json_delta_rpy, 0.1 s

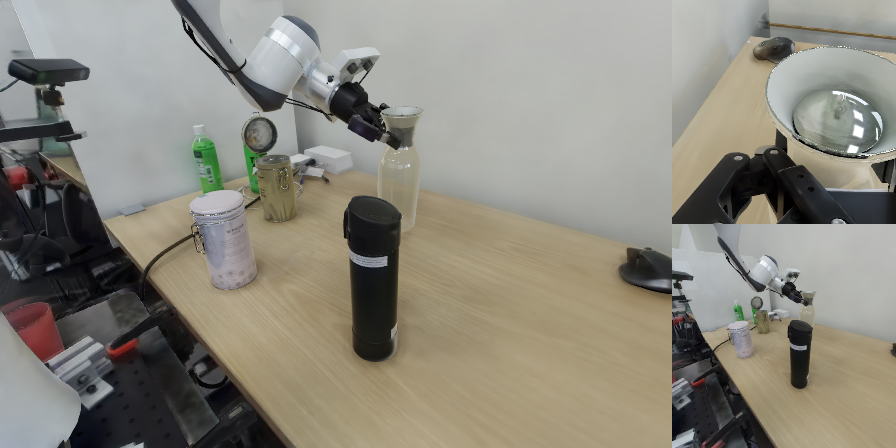R 683 27 222, 24 -85 -47, -97 -26 -3, 59. Camera 122 -401 396, 58 67 -46, 74 -67 -6

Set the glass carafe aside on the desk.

{"arm": {"grip": 0.22}}
